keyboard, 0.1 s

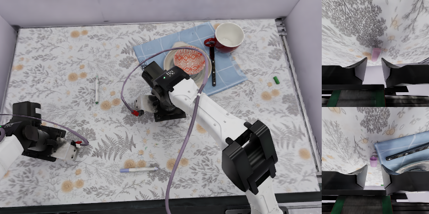R 63 714 226, 1 100 0, -15 0 99, 44. L -408 719 112, -17 98 4, -21 1 -98, 47. Camera 746, 0 95 32, 100 0 0

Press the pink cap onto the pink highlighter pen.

R> f2 L> d1 f2
